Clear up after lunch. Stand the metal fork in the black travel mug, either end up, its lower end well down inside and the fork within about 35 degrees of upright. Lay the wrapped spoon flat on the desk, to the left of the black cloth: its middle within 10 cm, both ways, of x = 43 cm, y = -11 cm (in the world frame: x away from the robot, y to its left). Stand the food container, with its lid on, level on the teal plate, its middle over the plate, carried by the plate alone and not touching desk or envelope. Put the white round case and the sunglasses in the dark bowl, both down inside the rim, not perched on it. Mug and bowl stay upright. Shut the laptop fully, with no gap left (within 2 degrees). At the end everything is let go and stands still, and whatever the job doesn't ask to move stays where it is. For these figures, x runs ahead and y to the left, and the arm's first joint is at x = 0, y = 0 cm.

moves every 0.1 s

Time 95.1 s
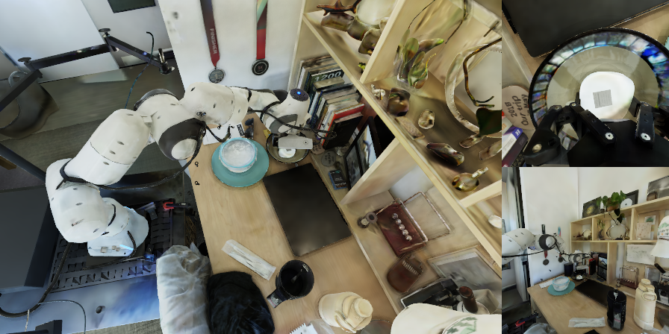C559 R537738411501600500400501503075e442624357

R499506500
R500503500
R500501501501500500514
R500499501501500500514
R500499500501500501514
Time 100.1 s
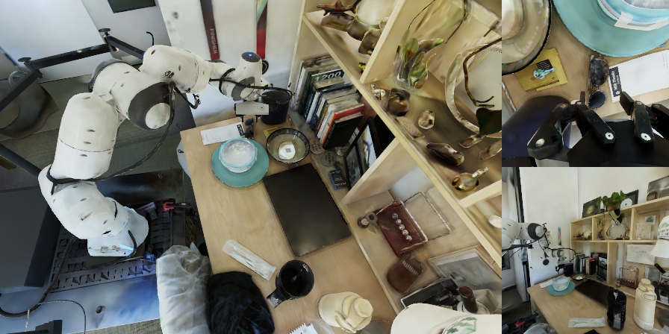C559 R494724445499600501400499502062e423605364

R497497496
R499498497
R501499498
R502500499
R502501500
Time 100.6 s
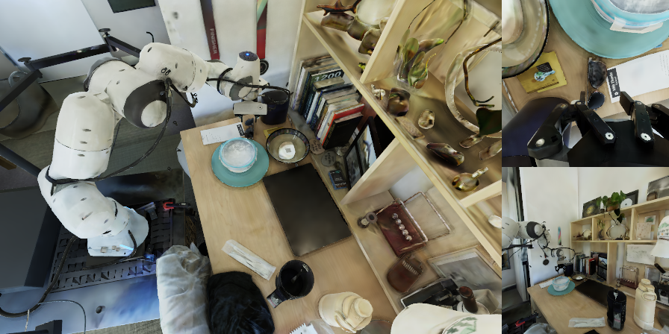C559 R493723444500600501400500504062e422604364

R501502501
R501501501
R500501502
R500501502
R501501502
R501501501
R501501501
R501501501
R501516501
R501527501
R501535501
R501531501
R501527501
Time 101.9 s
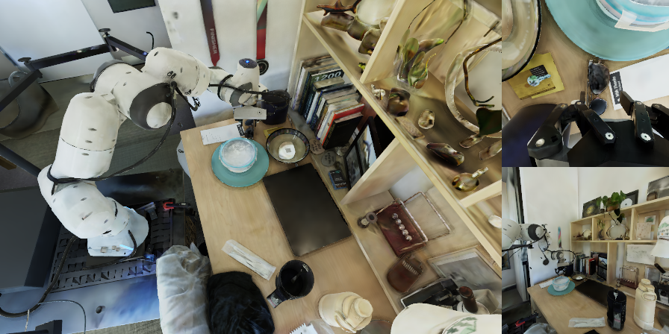C559 R493731444500600500400500503062e423607366

R502522502
R502519503
R502517503
R502515503
R503514503
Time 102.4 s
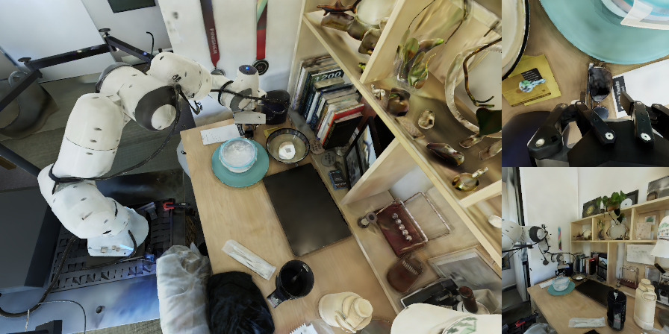C559 R493737444500600500400500503062e425610367

R503513504
R503513504
R503512504
R504509504
R504507504
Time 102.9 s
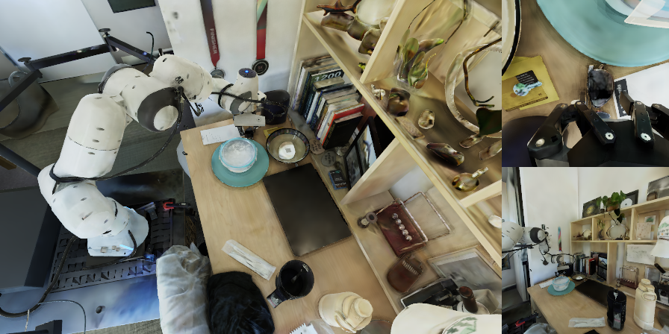C559 R492740443500600500400500503062e425611368

R504504505
R504503505
R504503505501501500460
R504503505501501500460
R503503504501501500460
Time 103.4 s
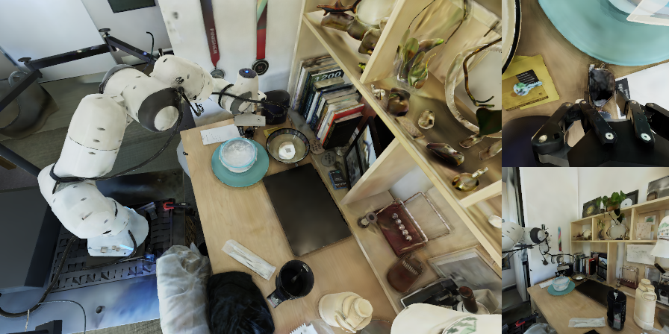C559 R493740444501600501400501503047e426612368

R503503503501501500460
R501503502500500501460
R501503501500500501460
R500503500500500501460
R499503499
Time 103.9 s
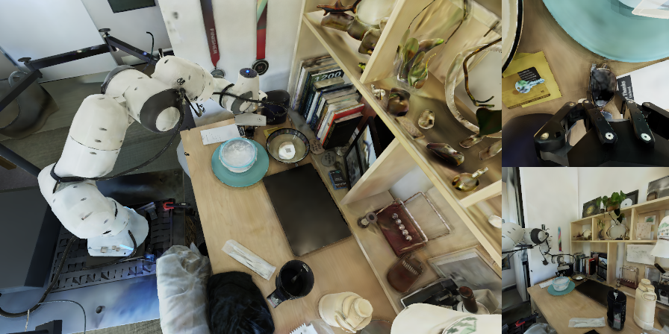C559 R494741445501600501400501504043e426613368

R498503498
R498503498
R498503498
R498502498
R498502498
R498502498
R498502498
R498502498
R498502498
R498502498
R498502498
R498502498
R498502498
R498502498
R498502498
R498502498
R491483500
R484464502
R483440498
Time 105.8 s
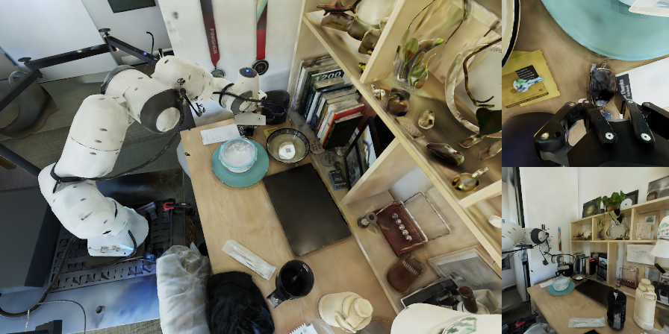C559 R493740446500600502400500504043e426613368

R485418492
R488427488
R489422481
R487421475
R491419465
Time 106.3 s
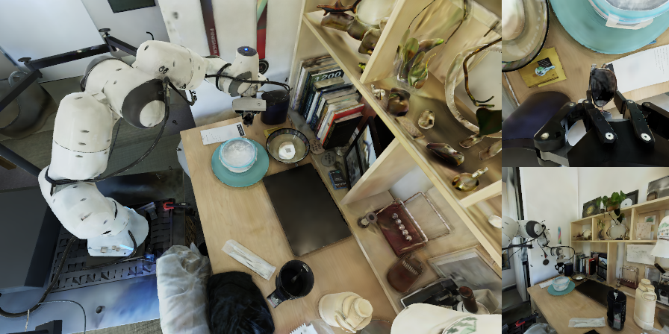C559 R492716446500600502400500504043e421601362

R491436468
R494437461
R499459456
R506476451
R510489448
